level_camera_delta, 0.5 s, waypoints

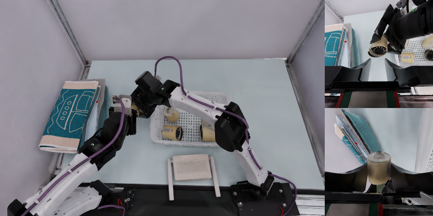R -174 802 507, -56 76 33, 65 65 -41, 63. L -185 758 434, 8 43 90, 99 8 -13, 45. Camera 959, -5 84 53, 100 6 0

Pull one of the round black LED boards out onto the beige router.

R500500500500500500459 L508514533501506497499
